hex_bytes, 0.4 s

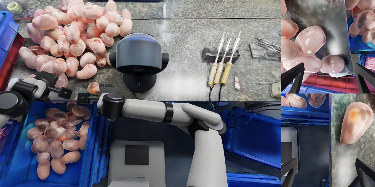R -180 602 172, -38 91 18, 2 -19 98, 89. L -424 562 223, -31 91 26, -29 17 -94, 75. Camera 705, -2 94 33, 100 2 0

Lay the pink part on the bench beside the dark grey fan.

9279868A377285492E0265F78BD82D8007FD7FC282
